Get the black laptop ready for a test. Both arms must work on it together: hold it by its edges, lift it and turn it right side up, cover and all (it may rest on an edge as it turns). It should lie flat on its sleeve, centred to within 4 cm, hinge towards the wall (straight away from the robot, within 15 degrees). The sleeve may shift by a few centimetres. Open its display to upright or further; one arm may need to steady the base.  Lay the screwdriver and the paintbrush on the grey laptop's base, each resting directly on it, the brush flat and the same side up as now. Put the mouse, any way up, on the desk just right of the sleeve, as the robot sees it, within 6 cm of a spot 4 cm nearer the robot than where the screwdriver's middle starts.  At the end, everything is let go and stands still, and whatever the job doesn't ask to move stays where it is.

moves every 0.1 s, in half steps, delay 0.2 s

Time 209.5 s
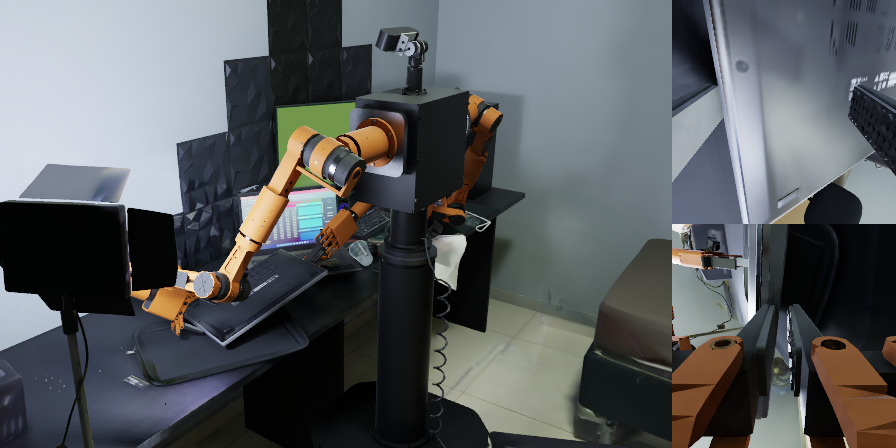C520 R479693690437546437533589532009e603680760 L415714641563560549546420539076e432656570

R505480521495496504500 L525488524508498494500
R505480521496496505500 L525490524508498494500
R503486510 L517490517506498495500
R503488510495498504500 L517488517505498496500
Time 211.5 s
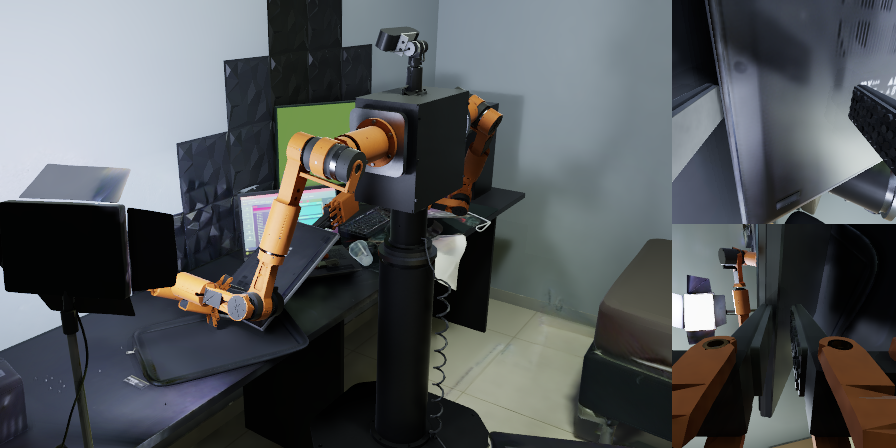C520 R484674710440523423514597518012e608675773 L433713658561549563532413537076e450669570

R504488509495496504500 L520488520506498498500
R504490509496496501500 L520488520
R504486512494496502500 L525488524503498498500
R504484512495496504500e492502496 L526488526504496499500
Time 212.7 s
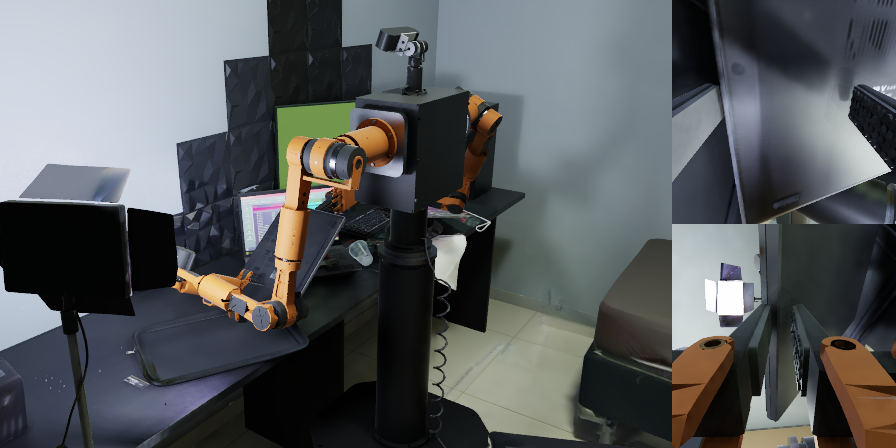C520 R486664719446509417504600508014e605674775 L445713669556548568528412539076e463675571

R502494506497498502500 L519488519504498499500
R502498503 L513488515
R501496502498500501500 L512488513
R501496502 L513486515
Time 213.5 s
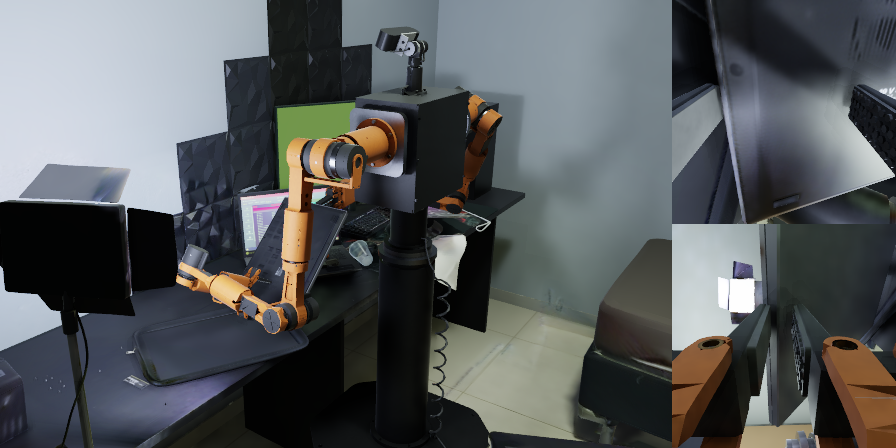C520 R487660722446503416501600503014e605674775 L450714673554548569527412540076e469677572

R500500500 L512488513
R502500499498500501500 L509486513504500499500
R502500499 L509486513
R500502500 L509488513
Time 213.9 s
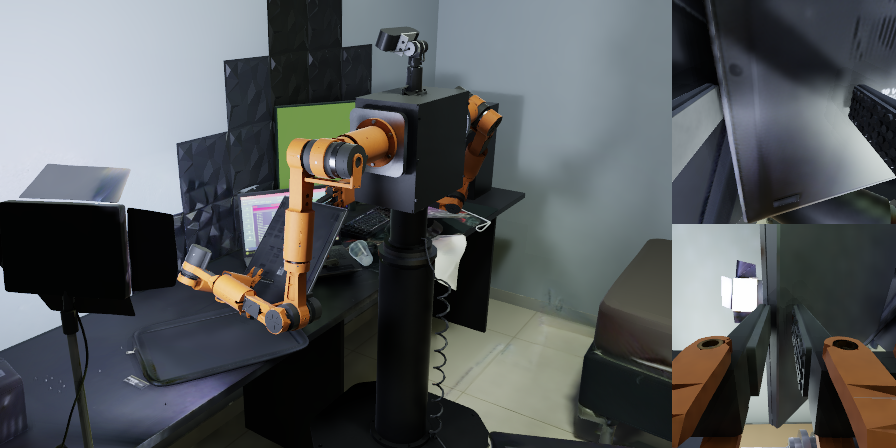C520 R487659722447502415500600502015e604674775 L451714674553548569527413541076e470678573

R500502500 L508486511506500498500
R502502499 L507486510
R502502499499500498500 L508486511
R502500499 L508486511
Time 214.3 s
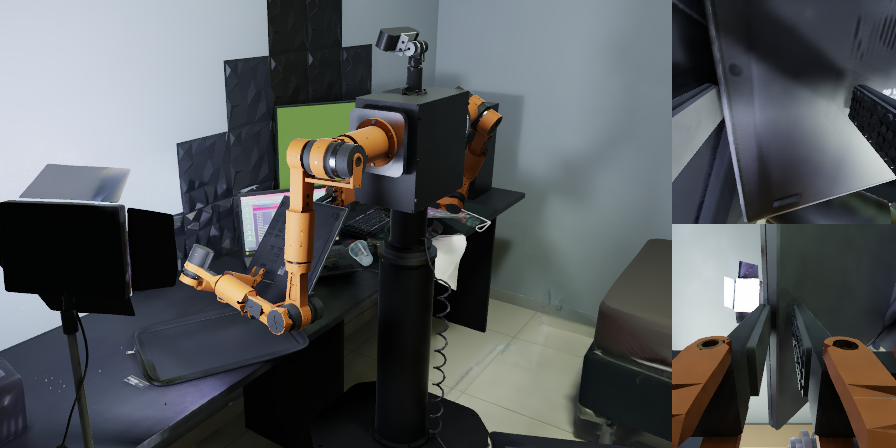C520 R487659723447501415499600502015e604674775 L452714675553548570526412541076e471678573

L508486511504500499500
R500502497498500501500 L508486511
R499502498 L510486510
R500502497 L510486510
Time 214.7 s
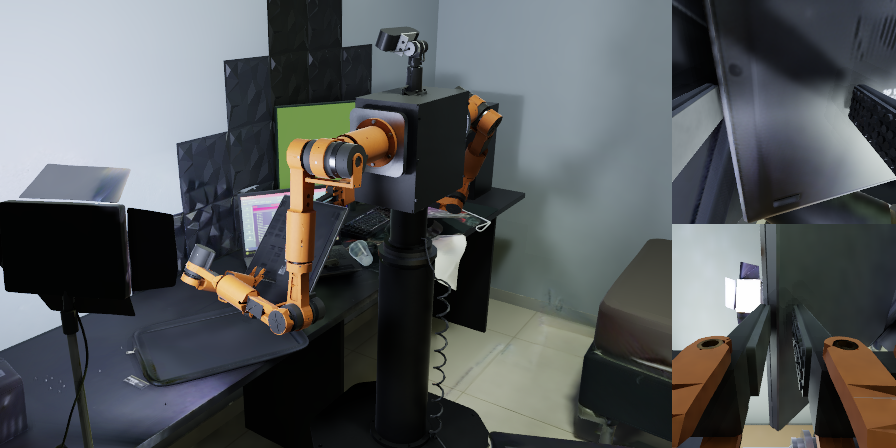C520 R487658723446500416499600501015e604674775 L452714675552548570526412541076e472678573

R502502499 L508486511504500499500
R502502499 L508486511
R502502499499498498500 L508486511
L507486510
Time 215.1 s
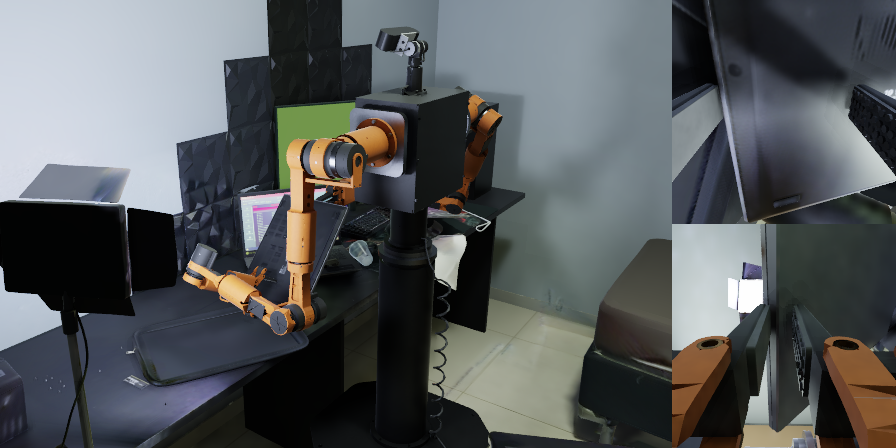C520 R487658724446499416499600500015e604674774 L453714676552549570526413541076e473678573

R500504497 L506486508
R499504496 L504486509
R499504496 L504486509
R500504497 L506486508
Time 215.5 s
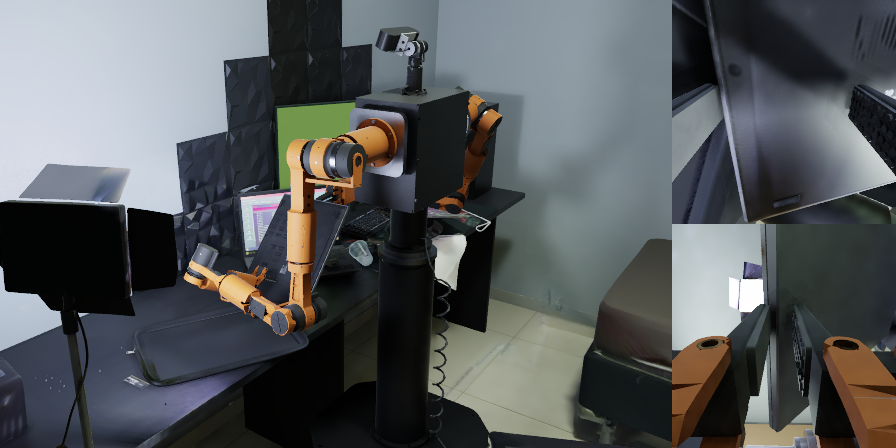C520 R487658724447498415499600499015e604674774 L454714676552549570526413541076e473679574

R502504496 L504486509
R502504496 L504486509
R500504497 L506486508
R500504497 L506486508
R502504496 L504486509
R502504496 L504486509
R500504497 L506486508
R500510497 L506490508
R500516497 L504496509
R501516494 L504498509
R501516494 L506498508
R500514497 L506496508
R500512497 L504494509
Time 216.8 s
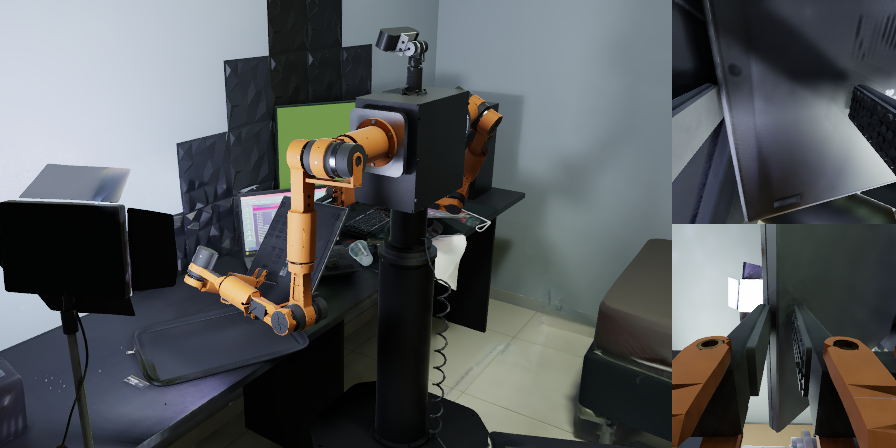C520 R487659724447498416498600499015e604674774 L454716676552549570526413541076e473679574

R502504496 L500496503
R502498496 L495500496
R502492496 L495500496
R502486496 L495500496
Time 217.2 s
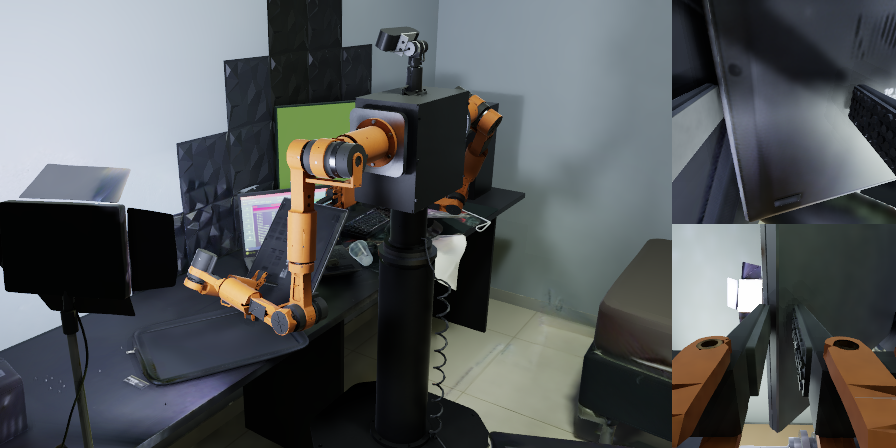C520 R487661724447499415499600499015e604674774 L453717676552547571526412540076e473679574

R502488496 L496498498
R500490497 L497498500
R495492494500500500510
R492494489500500500510
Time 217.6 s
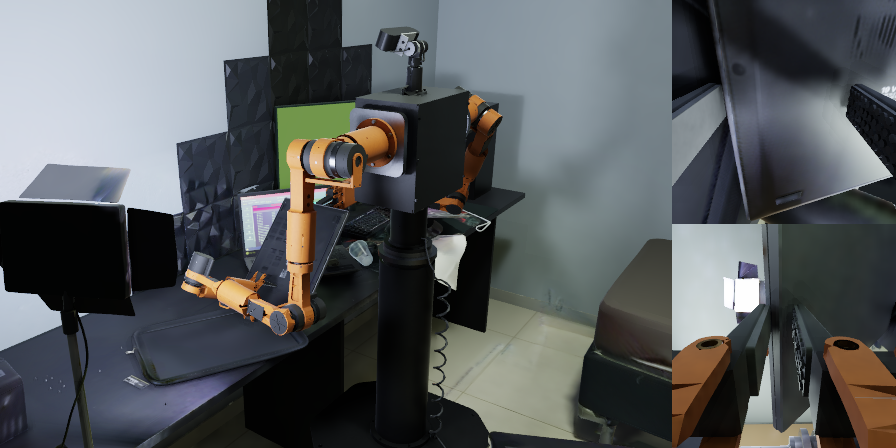C520 R487661723447501415501600500015e604674774 L453717675553546571525411538074e472678573

R489494485500500500521
R490494483498500501515
R495496489498500501509
R499498496
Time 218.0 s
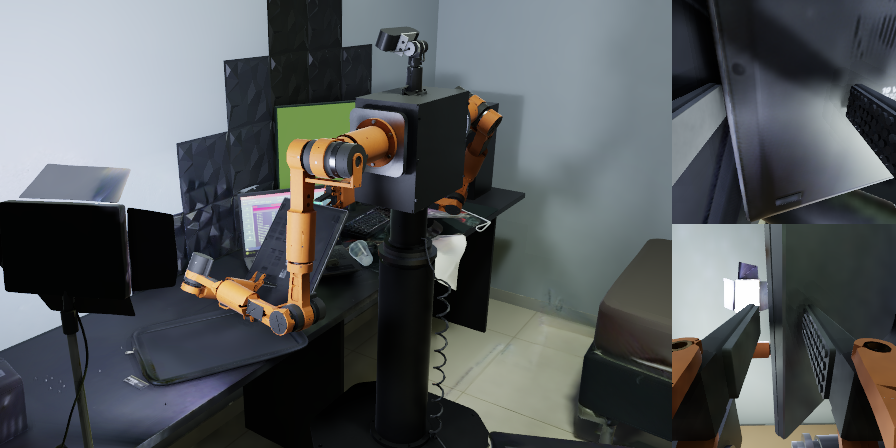C520 R485660721446500416501600500033e603675773 L453717675553546571525411538074e472678573

hold
hold
R489480481500500500521 L499498498
R476460463500500500521 L496500495
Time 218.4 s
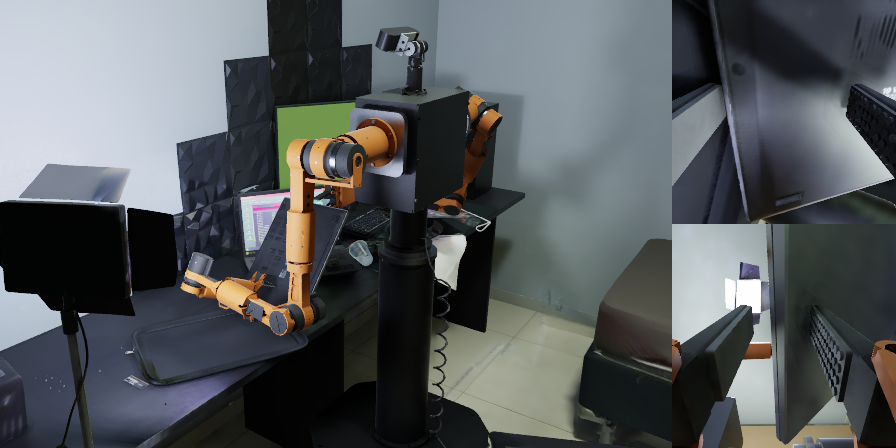C520 R485659720446500416500600500038e602675773 L453717675553546571525411538074e472678573

R470454455501500502514 L496498495
R467454452 L496496495
R464454447503502500500 L495498494
R460456445503504500500 L495498494
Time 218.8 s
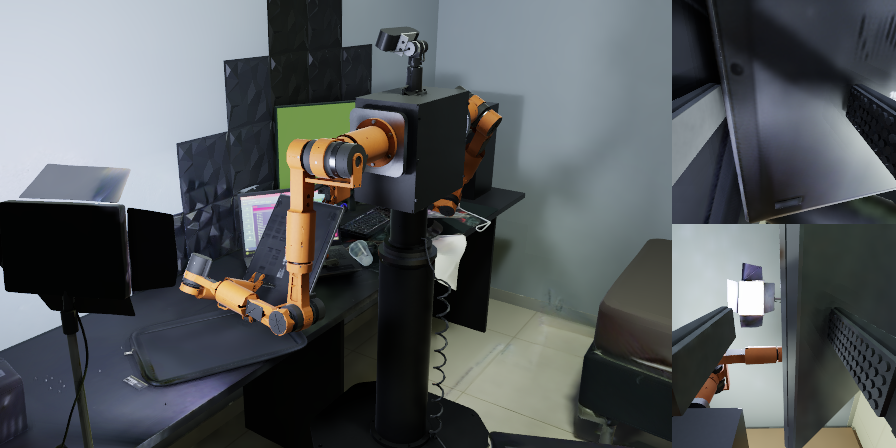C520 R480652712446500416501600500060e597675771 L452717674553545572525411538074e472678572

R460460445504508499500e458504473 L493496490
R462464444505512496500e463504470 L491498487
R462468444506514498500 L491498487
R461472447506514498500 L492498486
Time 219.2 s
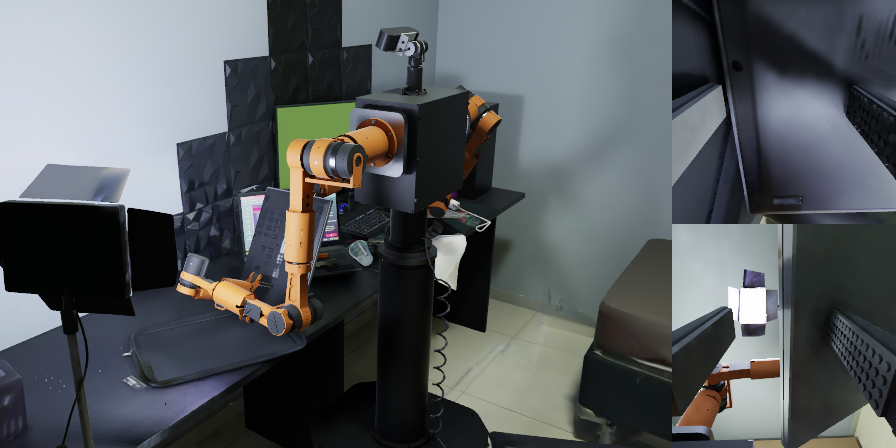C520 R471643701442503418503600502060e588675768 L450716673553545572526411537074e471678571

R467478455506512498500 L485476476503498498500
R473482460506510498500 L479450468506498495500
R476486463505510496500 L482414471511500492500
R476488468505510496500 L488386477513502488500
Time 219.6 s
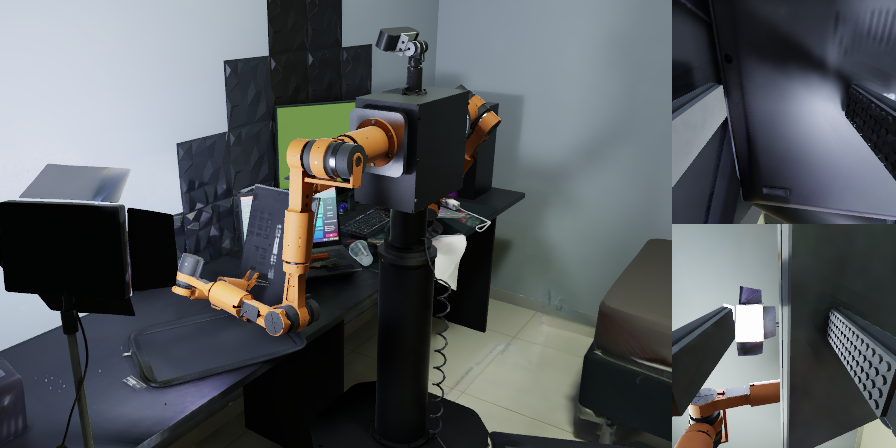C520 R464638690435508425506600505060e581675763 L448712669553542573524409535073e469677569

R478490469504508499500 L494374485515504487500
R479492471504506499500 L500370493516504488500
R482492471503504498500 L504368495516504488500
R482492471502504499500e475500462 L504366495516504488500
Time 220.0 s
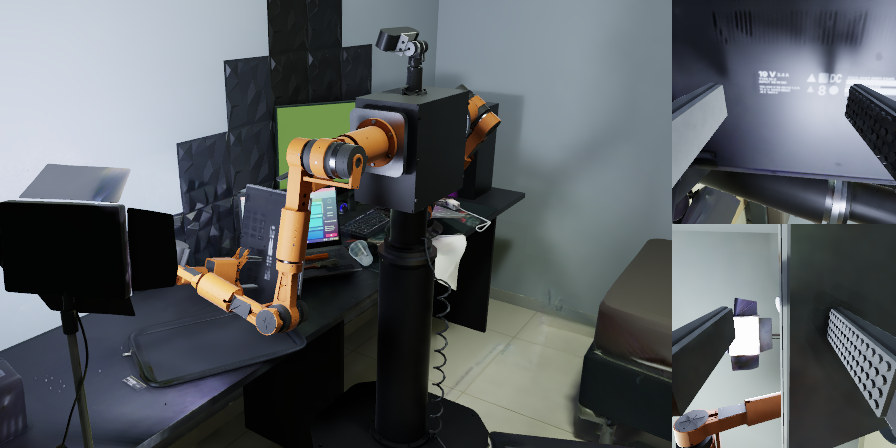C520 R458636683430512430509599508060e574675758 L446687665558529576516404524073e464674566

R480494470502504499500e477500458 L502366499516502491500
R480494470500504497500 L501366502516502491500
R480496470500504497500 L505380506511502492500
R480496470 L509392513506502495500
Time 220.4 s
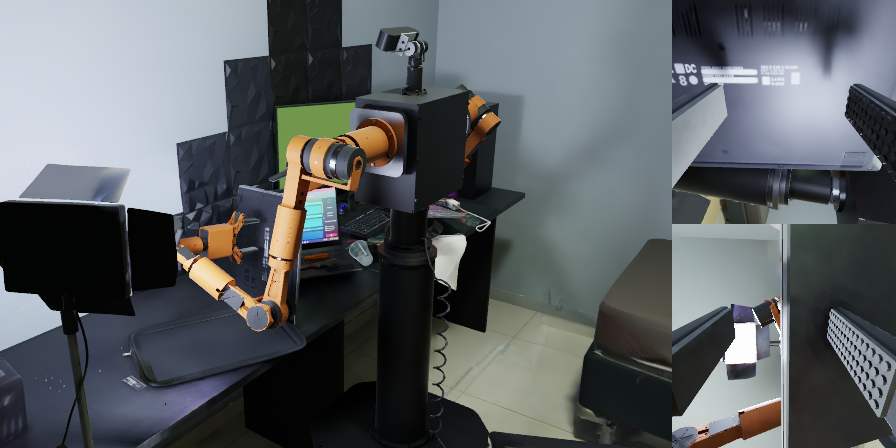C520 R454634677427514433510599510060e569675752 L447658665561515578508401513073e459672568

R479498471502500499500 L509418513506502498500
R479498471 L507442510
R482496471502500499500 L496472495
R482498471 L486492481
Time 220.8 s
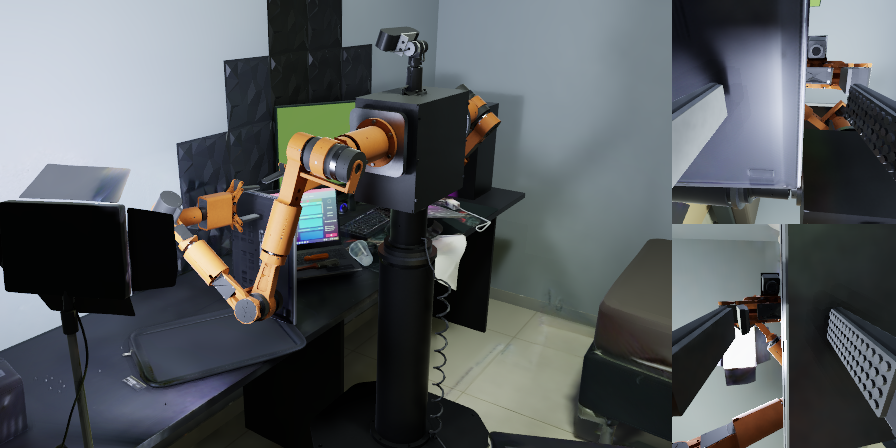C520 R450634671427515433512599510060e564673746 L448636667563508578505400507073e452670571

R480498470 L484500477
R480498470 L484504477
R480500470 L482504476
R482500471e479488498 L481504474
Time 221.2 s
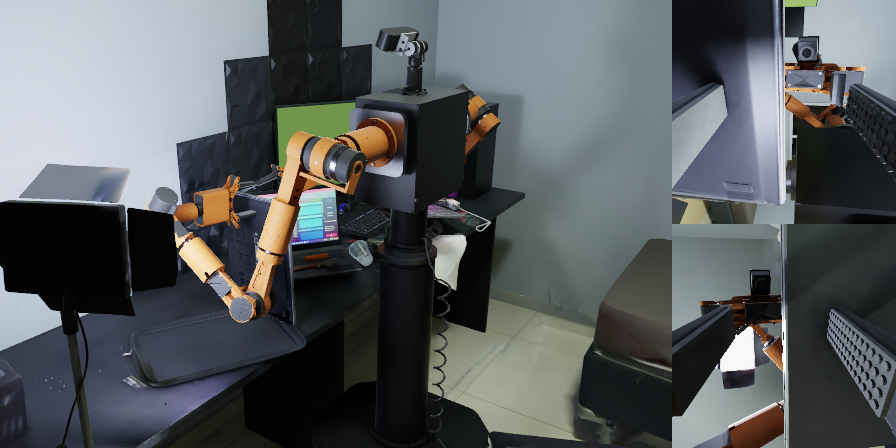C520 R445634665427516434512599511060e560672742 L446634664563508577505400506073e450668569

R480500473e478488504 L481506474
R480502473 L482506476e498498494
R505516504505500494479 L488504484e499500498
R530530538511500487479 L492502493
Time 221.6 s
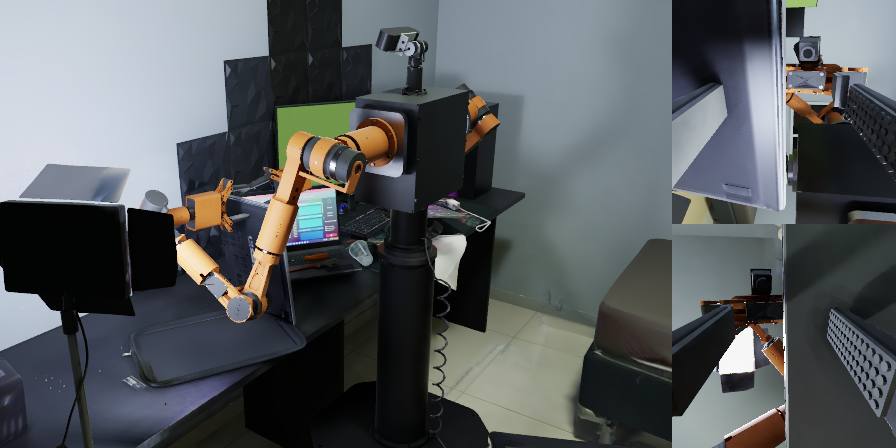C520 R441634659427516434512599511060e556670741 L442635658563508578505400506073e449667566

R544562567517500483460e518502561 L492502489
R552588581521500477463e526504570 L489504485497500500500
R548608583522500476473 L488506484496500501500
R543620583524500475493 L488506484
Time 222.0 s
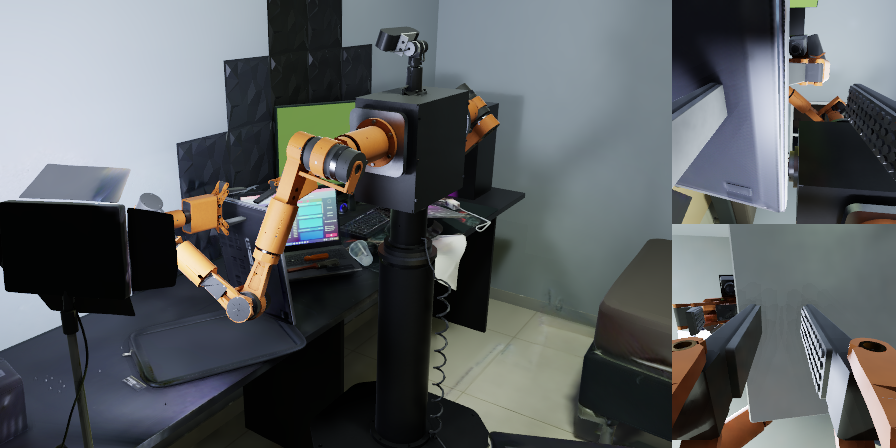C520 R446642665429527435521596518027e557670746 L440635656563508577505400507073e449666565

R532626568524500475500 L487506482497500502500
R524630554522500476500e524508512 L486506481
R510632527521502477500e515510487 L486508481497500502500
R500632503519502479500 L486508481
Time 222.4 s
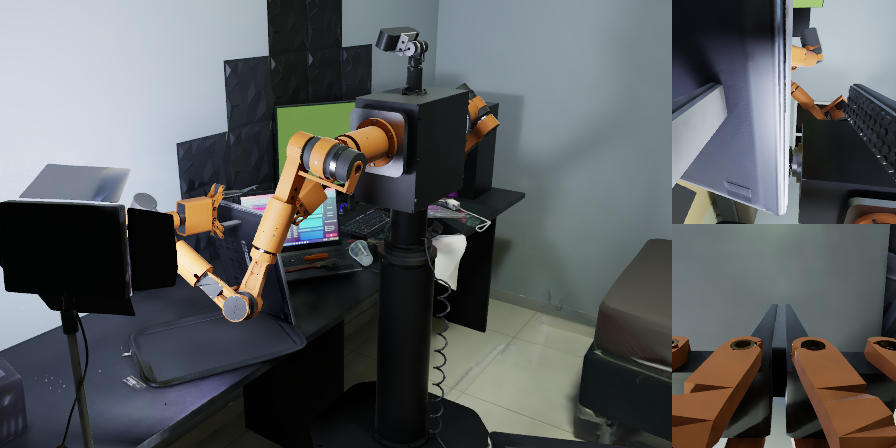C520 R456670683438553443539584536000e563671758 L437637652563511577506401509073e447665563

R491634484517500480500 L484508477497498502500
R484636475516500481500 L482510476495500504500
R480620470512498486500 L480514473495500504500
R479604468509498491500e486502446 L479516471495500504500
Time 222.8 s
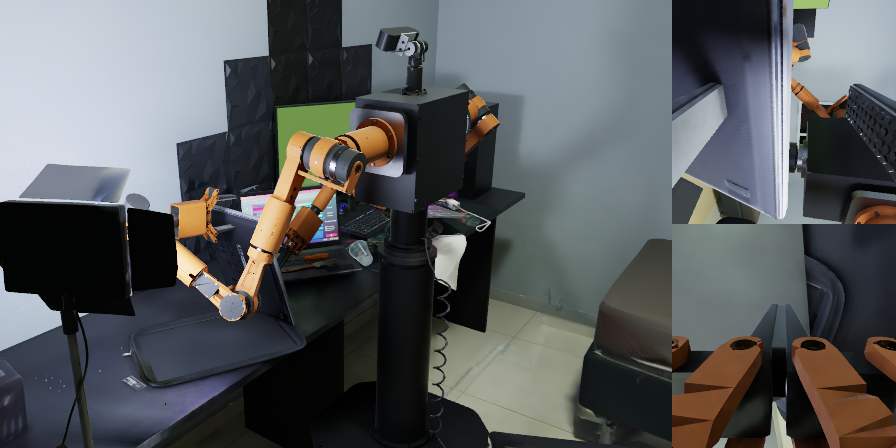C520 R455700684447571453553571547000e563672753 L434639647562514577508401511073e445663560

R482576471e493504453 L478516469495498504500
R486552471 L476518468495498504500
R490526483 L471530460490498507500
R493506490 L465540451485496511500
